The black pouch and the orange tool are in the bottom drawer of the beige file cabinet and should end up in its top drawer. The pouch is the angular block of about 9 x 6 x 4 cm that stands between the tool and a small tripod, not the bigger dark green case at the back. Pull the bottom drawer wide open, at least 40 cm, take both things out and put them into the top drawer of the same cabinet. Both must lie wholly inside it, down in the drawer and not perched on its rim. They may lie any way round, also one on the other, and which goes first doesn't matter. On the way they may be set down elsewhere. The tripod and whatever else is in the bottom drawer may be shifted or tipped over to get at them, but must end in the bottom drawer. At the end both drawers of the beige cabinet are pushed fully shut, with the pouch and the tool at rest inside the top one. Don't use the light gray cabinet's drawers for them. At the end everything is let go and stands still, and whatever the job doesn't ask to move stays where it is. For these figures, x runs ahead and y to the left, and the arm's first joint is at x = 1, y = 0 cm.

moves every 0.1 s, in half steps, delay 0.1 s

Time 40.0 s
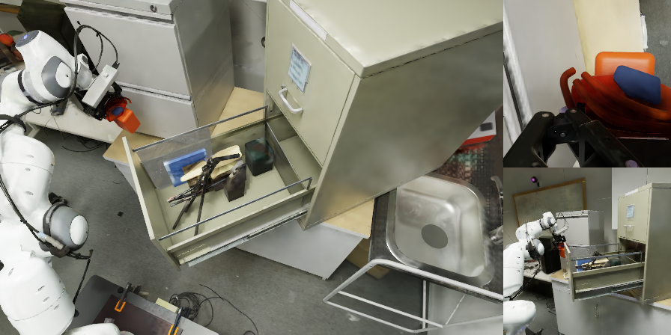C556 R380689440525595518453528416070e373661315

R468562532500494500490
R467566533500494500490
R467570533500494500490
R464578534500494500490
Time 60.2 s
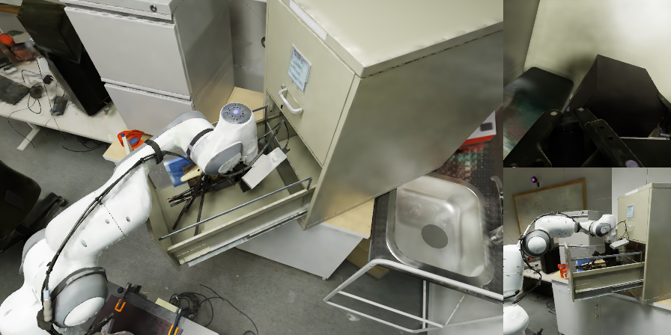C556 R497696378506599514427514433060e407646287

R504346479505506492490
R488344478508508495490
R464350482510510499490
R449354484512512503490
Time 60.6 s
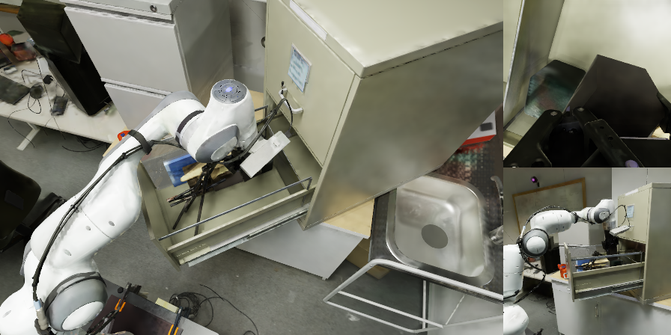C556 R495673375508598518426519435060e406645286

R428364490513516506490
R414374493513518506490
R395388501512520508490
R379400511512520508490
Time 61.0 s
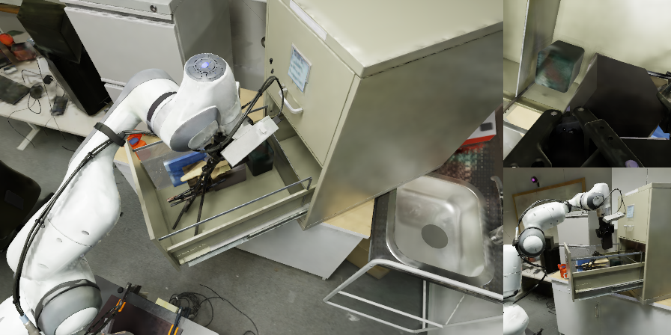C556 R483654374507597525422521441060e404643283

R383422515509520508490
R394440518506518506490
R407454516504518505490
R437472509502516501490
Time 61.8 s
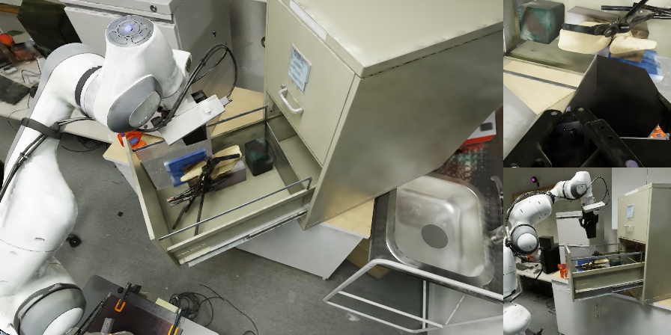C556 R456640381505595531415520452060e397640279

R436482514499518497490
R434484517499520497490
R424484525501520498490
R440488519502518497490
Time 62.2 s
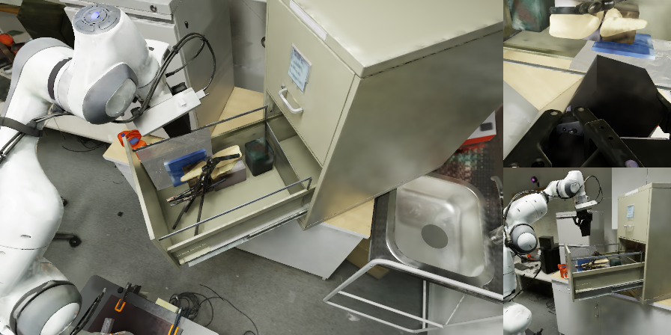C556 R445637385506595531412520457060e394640279

R441486526502518497490
R440486531505520496490
R434486541505522496490
R449486536506518494490
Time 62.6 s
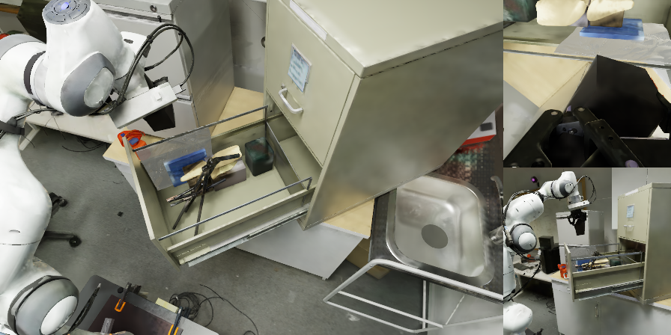C556 R436636389507595531410519462060e392639279

R449486543506518494490
R449486550509520494490
R442486560510522495490
R456490555510518495490
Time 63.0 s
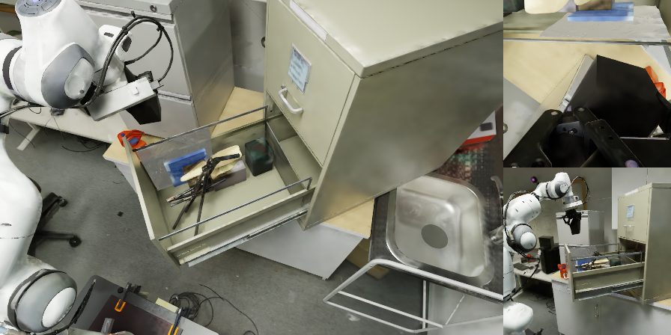C556 R425635394508594533407520468060e390640280

R457492560510518495490
R456494565512518496490
R448494574514518497490
R460494562511516498490
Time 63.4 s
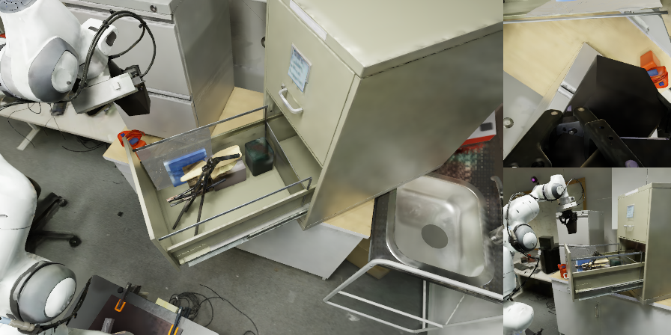C556 R415634403509592537405520474060e388640283

R458498566513516499490
R457500570515516498490
R450502577517516499490
R460502562514514500490
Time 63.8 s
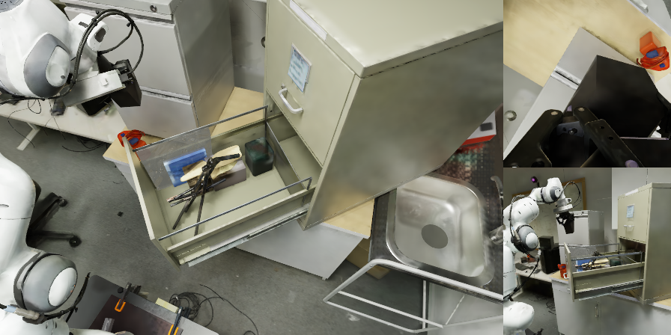C556 R407635412509590542404519479059e386641286

R458516561513512499490
R460528562512512500490
R454540568512512500490
R464536553510510499490
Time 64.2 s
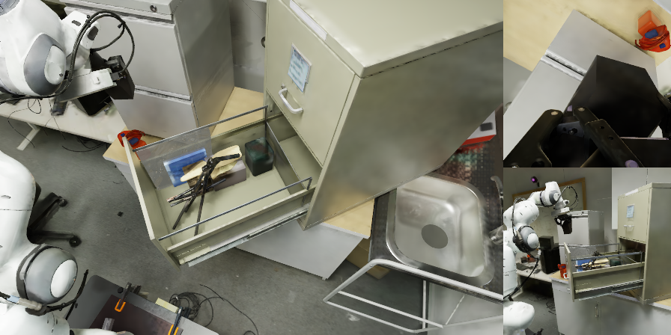C556 R400639420508589546403517483059e385642288

R471550548504510498490
R477562543501510498490
R480574546498508499490
R485560538499508497490
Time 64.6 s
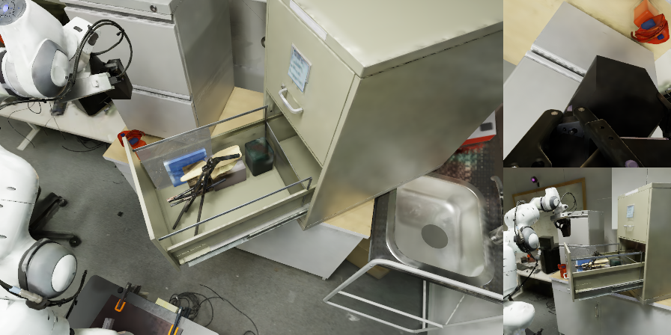C556 R397646425507589545402516484059e384643290

R489566536498506496490
R491572532497506498490
R493582533495506497490
R494568527497506498490
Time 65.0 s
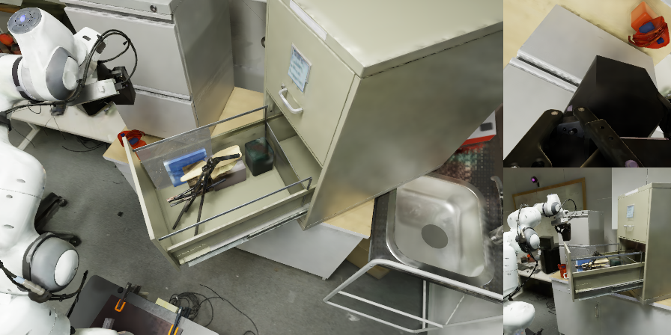C556 R395658431507591541402514484059e383644293

R494572527497506498490
R495576526497506498490
R497586527494506498490
R496570521496506500490
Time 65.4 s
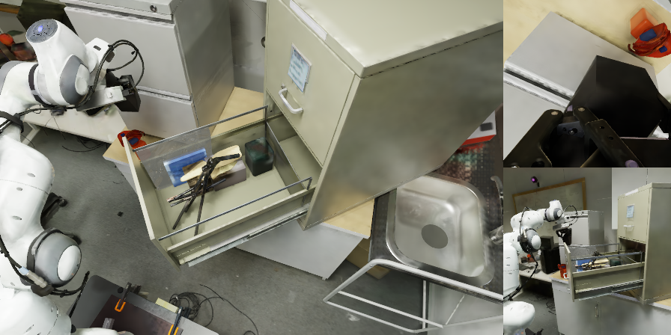C556 R395668433507592538402513485059e383645295

R498574522496506500490
R498578522496504500490
R498588522496504500490
R498570518
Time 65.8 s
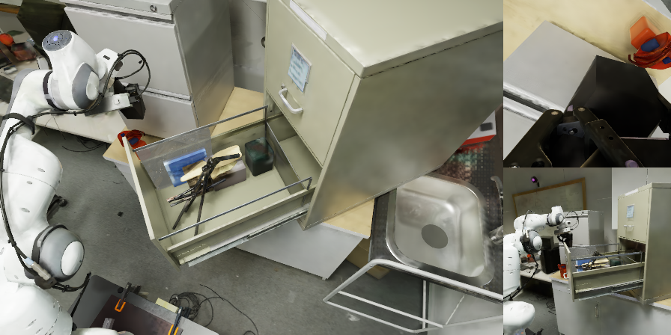C556 R395679436507594533402512485059e383647298

R498574518497504501490
R499578516496504502490
R501588517496504502490
R502572515
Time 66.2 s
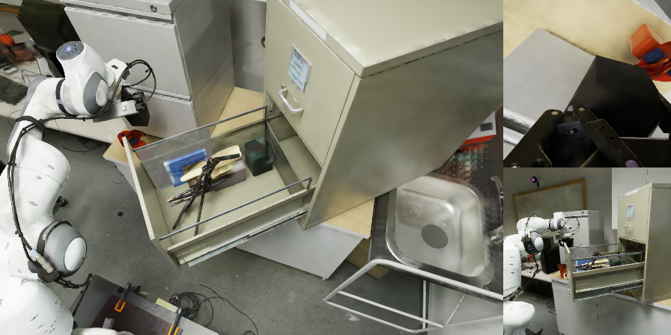C556 R395693438506596529402511484059e383649301

R503576514498504503490
R501580513498504503490
R502588511496504502490
R502570511
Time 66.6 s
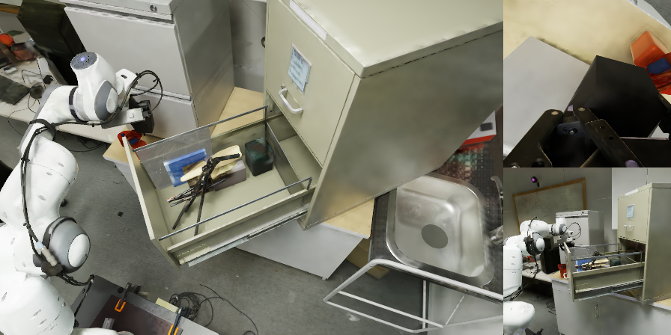C556 R396703440505596526402510485059e383651303

R501574510497504501490
R501578510498502503490
R502570508e511508509
R504578509499502502490
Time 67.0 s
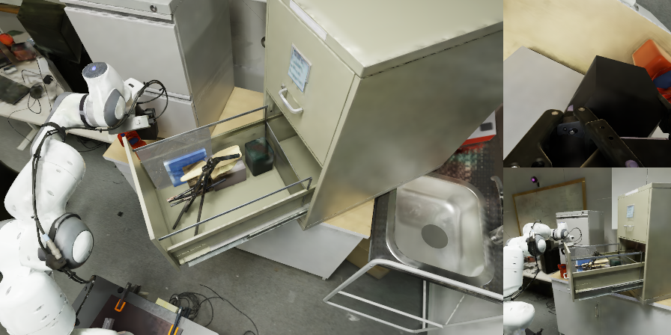C556 R397714441504597523401508485059e384653306

R504584509499502502490
R502568508
R500574507498502499490
R498580506497500501490
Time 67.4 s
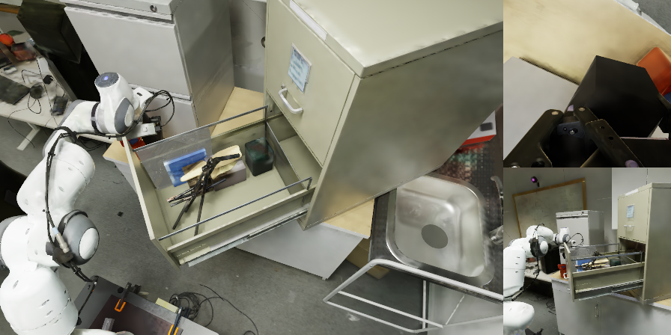C556 R398725442503598521401507485059e385655309

R497564505
R500572504
R500578504499500502490
R499570502
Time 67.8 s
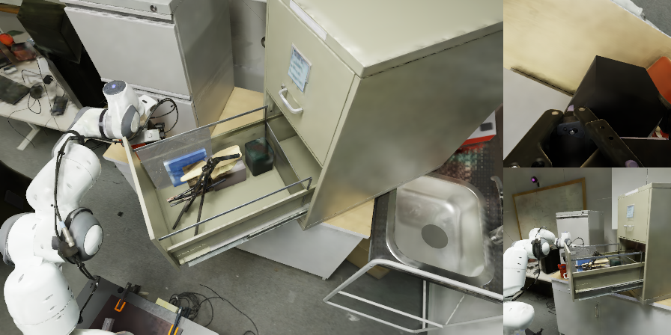C556 R399736442503598518401506486059e385658311

R498578499
R498580499501500503490
R495564497
R495560497499500502490
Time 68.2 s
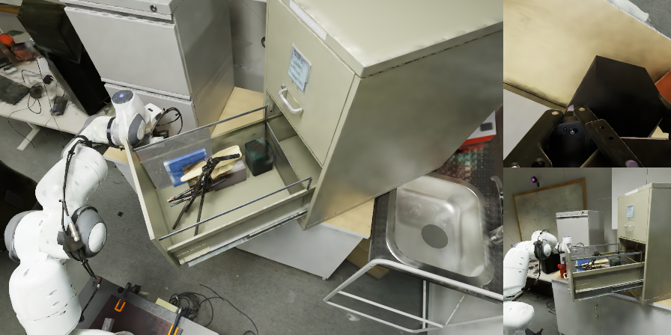C556 R400748442503599516401505487059e386660314

R493550496
R492538497
R492536497
R493532496502498501490
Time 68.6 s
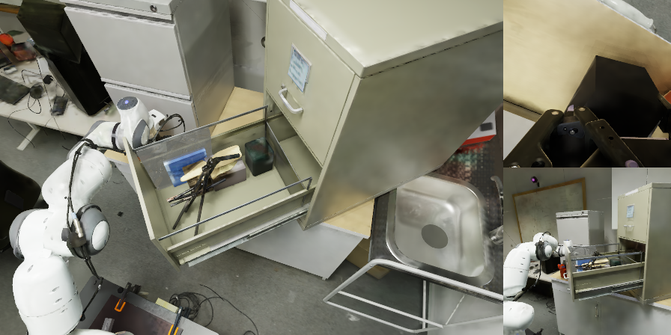C556 R400754442503599515401505487059e386662316

R493530496
R493528496
R492524497502498504490
R488516492
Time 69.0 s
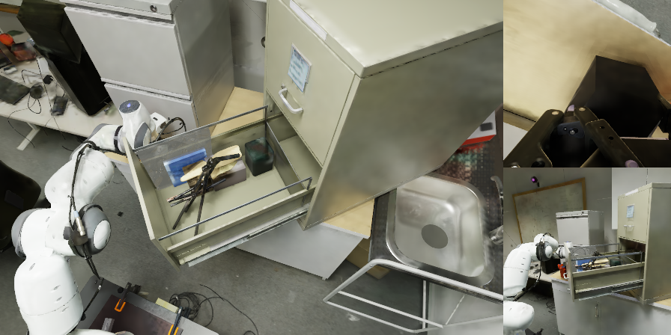C556 R401758441502599514401504487059e386663316

R486510489
R482508484
R482508484
R482508484502498501532
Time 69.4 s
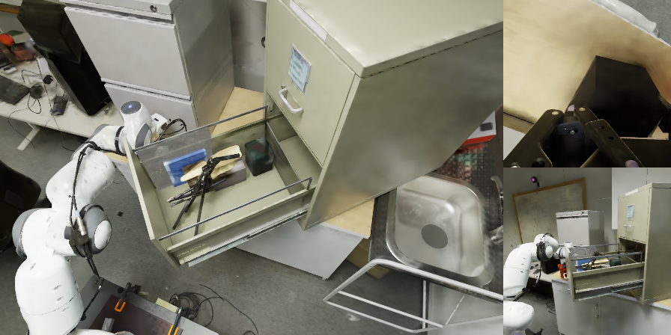C556 R401758442502599515401504487059e386663316

R482508484502498501532
R482508484502498501532
R484506485502498501524
R487504487502498501515
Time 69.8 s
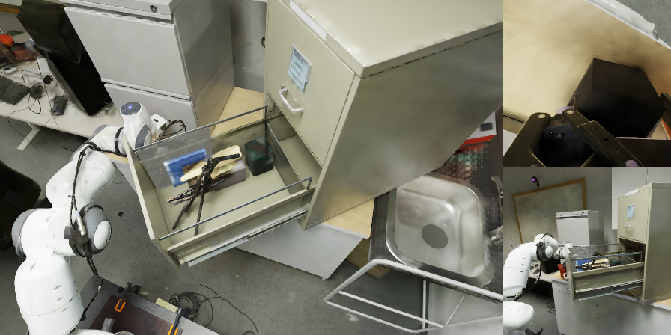C556 R400759441501599515401503487083e386662316

R490500486500498500507
R493498488
R498498492
R502500497
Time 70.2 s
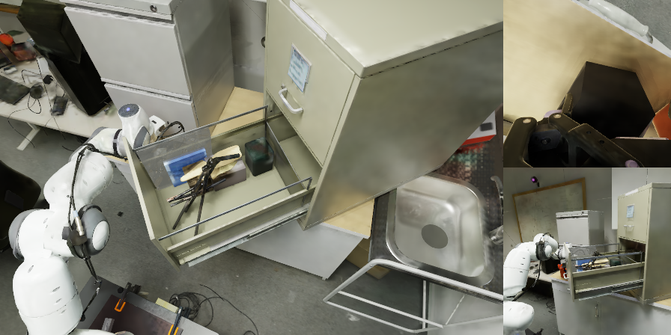C556 R398759439501599515401503486090e386661315

R504502500
R503502502
R505502503
R503502502
R502502504
R502502504
R502502504
R502502504
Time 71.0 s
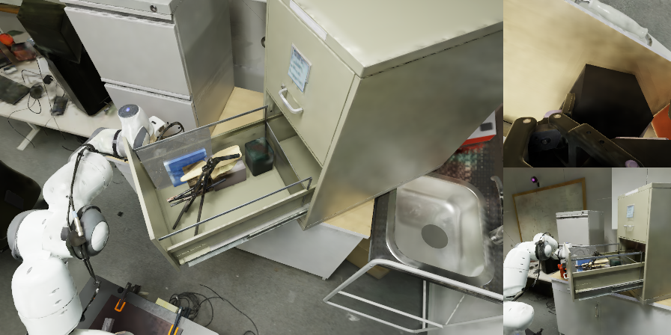C556 R398759439501599515401503486090e386661315

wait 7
R500500504
R500498504
hold
hold
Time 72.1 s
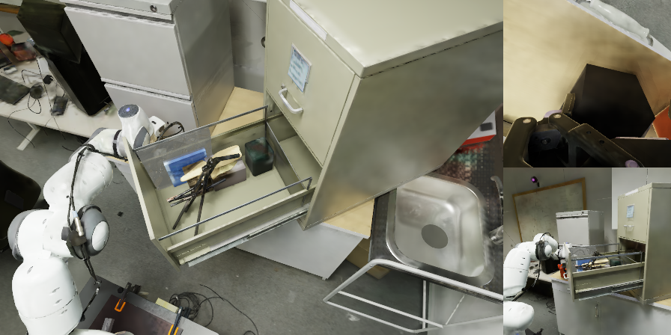C556 R398759439501599515401503486090e386661315

hold
hold
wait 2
R499480497500500496500
R498458496499500490500
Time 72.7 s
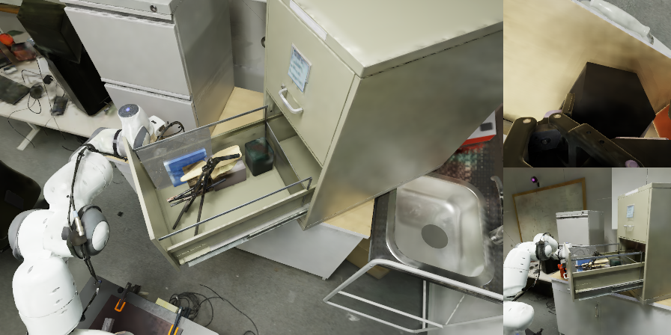C556 R398759440502599515401504485090e386661315

R494438491499500487500
R487422482498500485500
R482408469496502481500
R478398457495502478500
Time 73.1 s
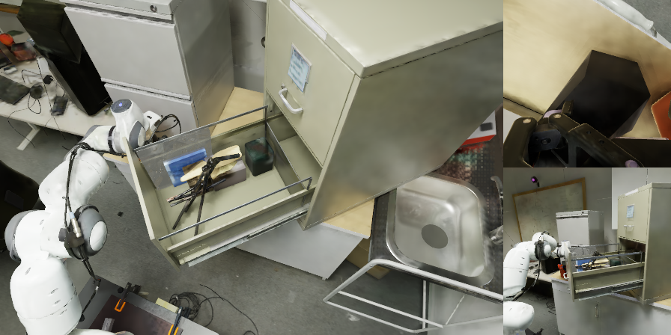C556 R398750441508598516402511483090e384659313

R468386439494500472500
R459378424495500471500
R451378402494498468460
R447382386496498469460
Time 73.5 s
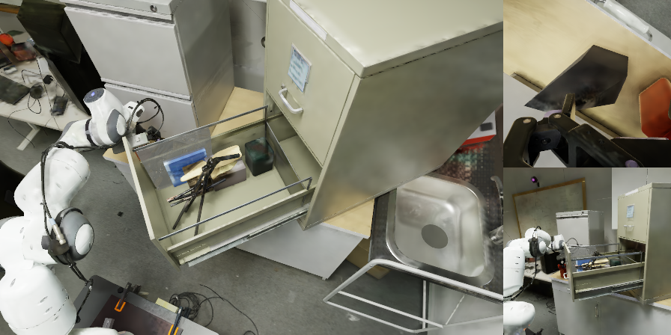C556 R390731435524596516406527480083e379652304

R452392367496496469460
R460398355498496470460
R473406345499496471460
R488438374499498480460
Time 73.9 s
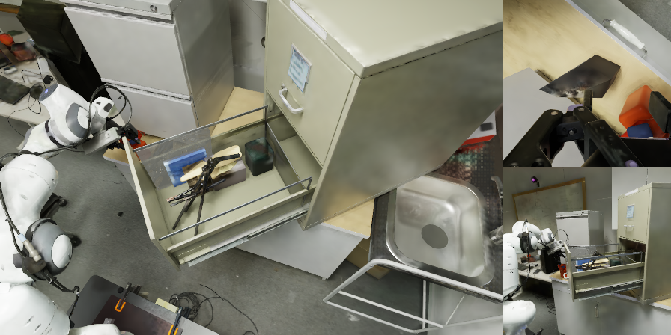C556 R384716422538591517412541477050e376645293

R493442370499498483460
R502442363500496481460
R503434350502494478469
R507426336503492476478
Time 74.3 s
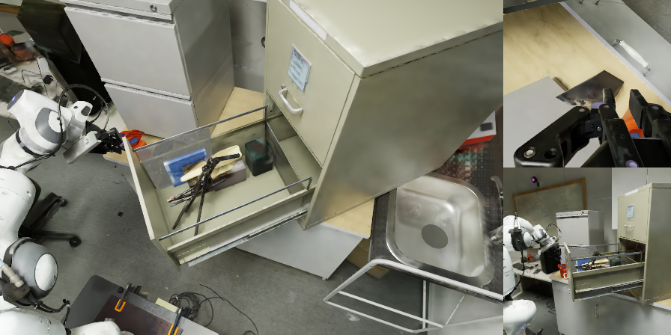C556 R383703406548585519419552474009e378638276

R509448368502494485487
R515450365504494483500
R535450363505494482500
R548444355505492477500
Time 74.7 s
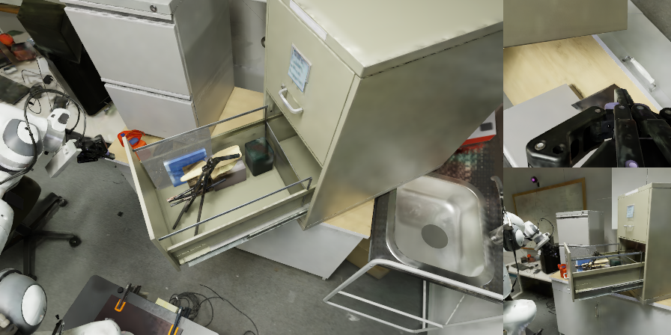C556 R385693391556579523426561472000e381636259

R555446362506494480500
R559454374506494483500
R561464390504492486500
R546484418500494488500
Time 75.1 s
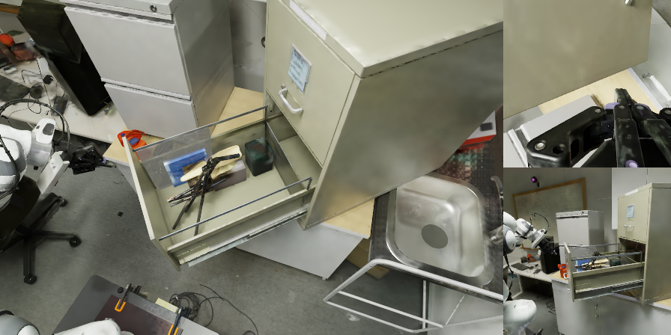C556 R392682377563573528432569474000e385636244

R547492430498494492500
R548496440498496492500
R550498449498496492500
R546498451497496493500
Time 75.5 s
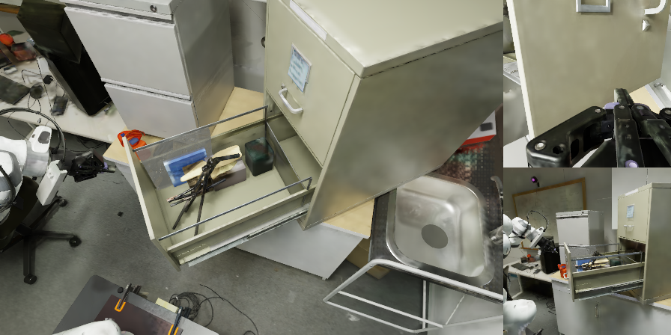C556 R397679371566569530436572474000e387638236

R533504459495496497500
R530506464497496498500
R528508468
R529510469
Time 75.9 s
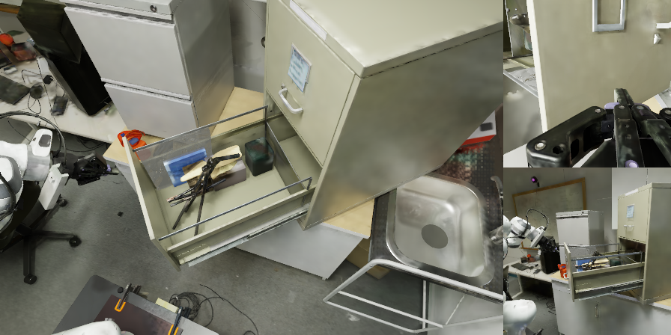C556 R401677368567568531438574474000e388639232

R528510471497496498500
R526510471
R524510473
R523510475
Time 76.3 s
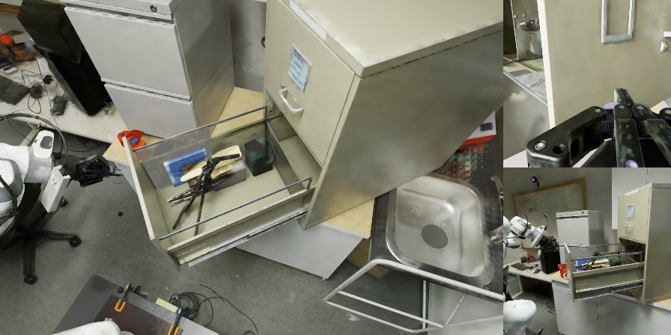C556 R404676366568566531439575474000e389640230

R520512477
R515514481
R511518483
R510518485
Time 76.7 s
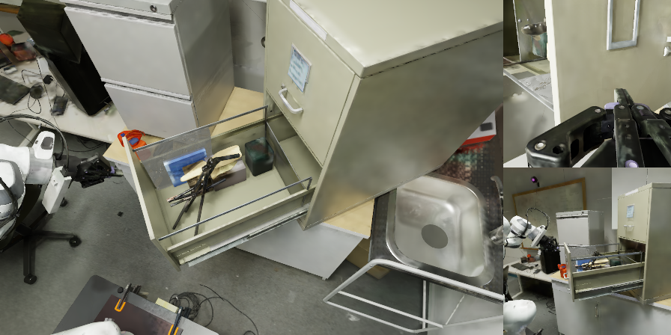C556 R405675366568566531439575474000e390640229

R510518485
R510518485
R506516487
R503510492
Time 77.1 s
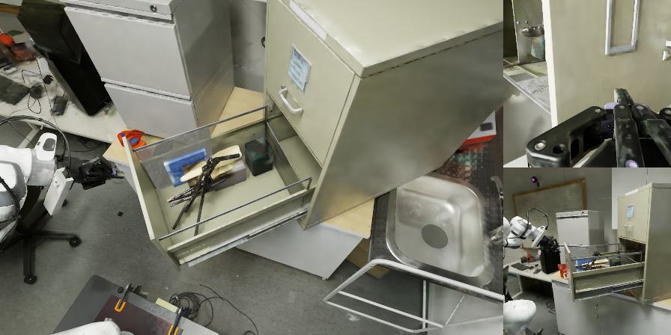C556 R407677364568567530439574473000e390641227

R498506496
R496502500
R496502502
R495500504
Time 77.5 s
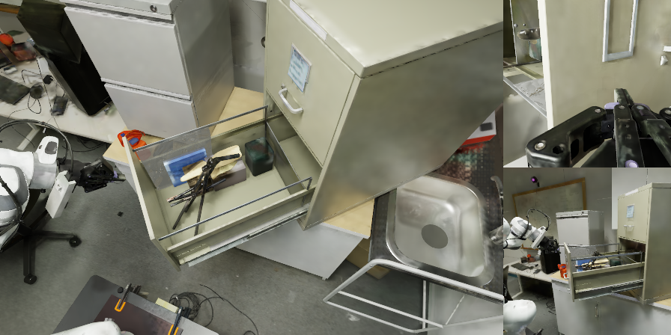C556 R407677363567567531439574472000e390641226

R495500504
R496500502
R498500503
hold
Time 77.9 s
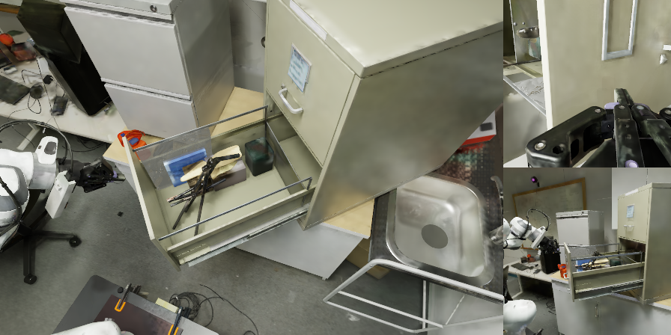C556 R406677363567567532439574472000e391641226

R515500510501502498500
R530500517
R536500521
R539498520
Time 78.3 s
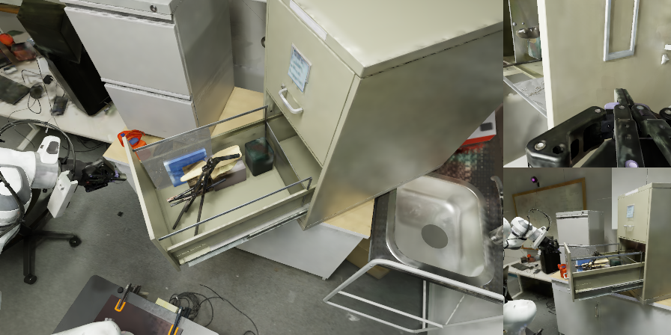C556 R409678365567568532438574472000e391641227

R536496518
R531494518
R531492518500500493500
R531492518500500493500
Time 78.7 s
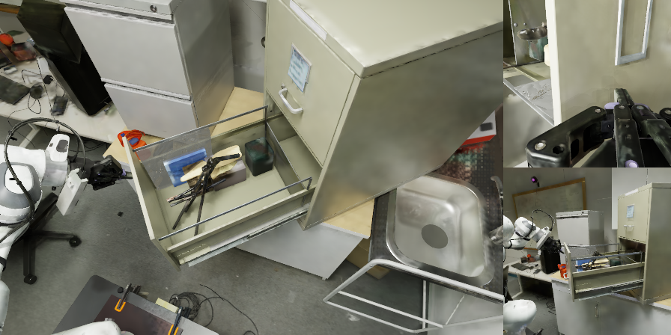C556 R413678366567567532439574472000e391641227

R536492521500502493500
R543492523
R563492531502502494500
R583492541502502494500
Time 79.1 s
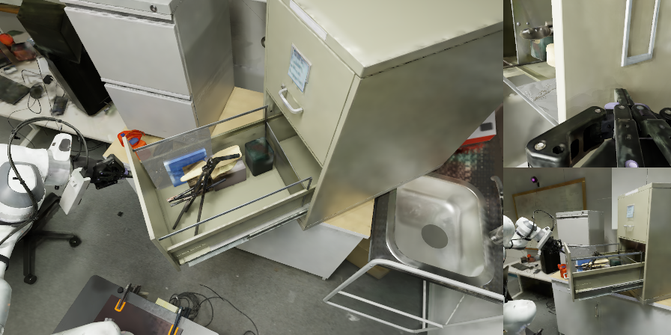C556 R414678367567567532439574472000e392641228

R607492552501502491500
R624492558502502489500
R610492554500504488500
R613492553499504490500
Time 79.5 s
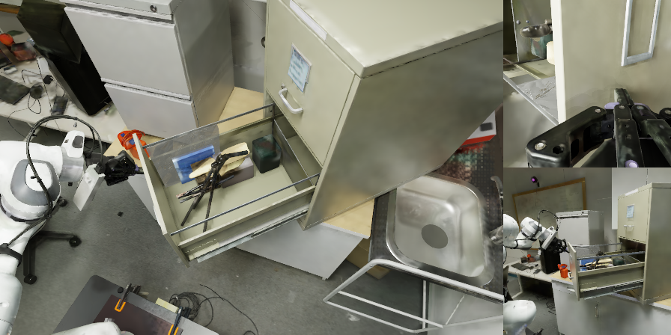C556 R423678371567566534439575473000e392640229

R615492554499504490500
R596492547499504490500
R604492550499504490500
R610492554499504490500
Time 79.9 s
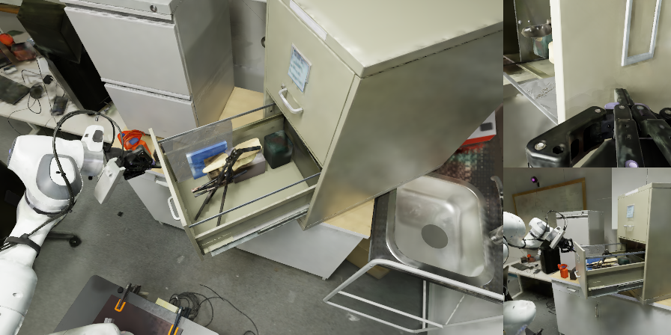C556 R434679376568565534440576473000e391639234

R596492547499504490500
R605492551499504490500
R612490555500504488500
R597490548499504490500
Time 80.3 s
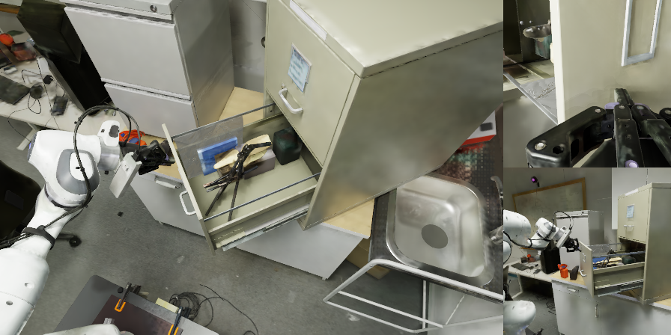C556 R444679381568565534441576474000e391637239

R607490552500504488500
R612490555500504488500
R597490548499504490500
R607490552500504488500
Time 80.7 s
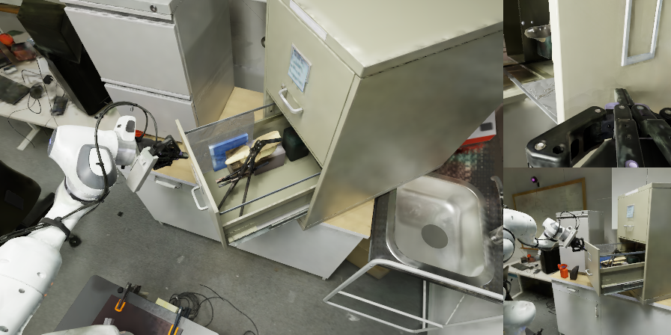C556 R453679385569564535442577474000e391637244

R612490555499504487500
R599490549500502488500
R607490552500502488500
R612490555500502488500
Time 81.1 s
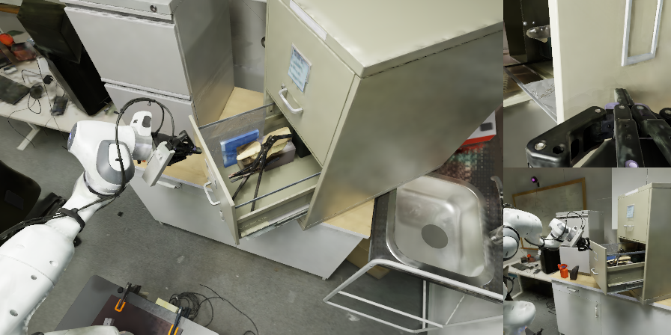C556 R463679389570562535443578475000e391636250

R597490548499502490500
R605490551499504490500
R612490555499504490500
R597490548500504493500
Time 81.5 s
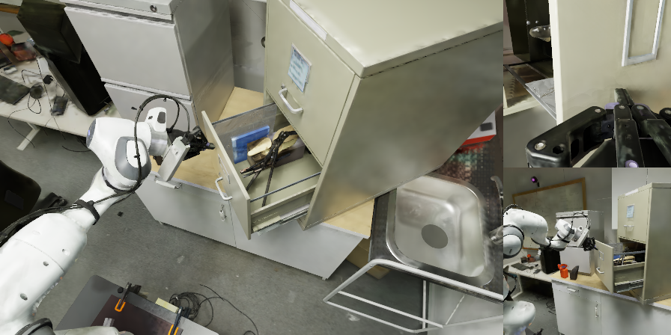C556 R473679394571561535445580475000e392636258

R604490552501504491500
R612490555501504491500
R597490548500504493500
R604490552501502491500
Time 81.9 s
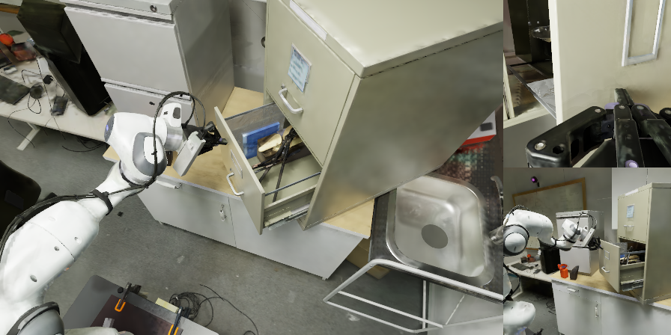C556 R483679398572560535445580476000e392637266

R612490555499502490500
R597490548501502491500
R604490552501504491500
R612490555502504489500
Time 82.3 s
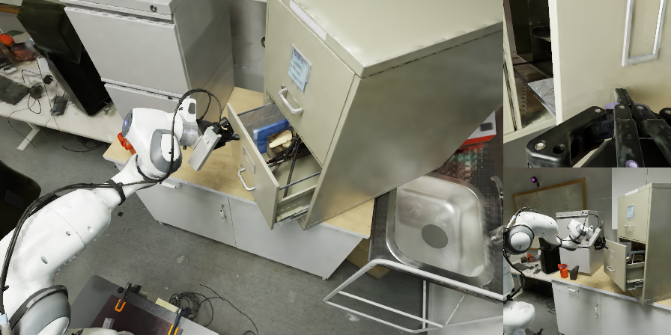C556 R492679403573559535446581476000e393638275

R597490548501504491500
R606490554500502488500
R614490556500502488500
R599490549502502489500
